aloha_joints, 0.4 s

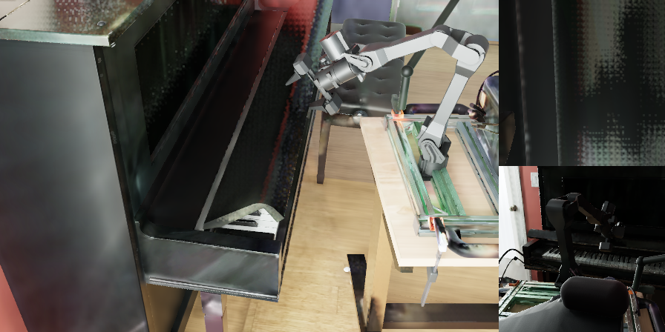R joints -26 79 50 -9 -3 81, 366 -167 151, 72 -29 -62, -62 13 -78, 83. Camera 462 1209 918, 3 -80 -60, -100 -3 0
[-0.453, 1.386, 0.864, -0.150, -0.052, 1.414, 0.97]

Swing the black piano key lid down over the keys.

[-0.452, 1.374, 0.855, -0.127, -0.055, 1.416, 0.95]
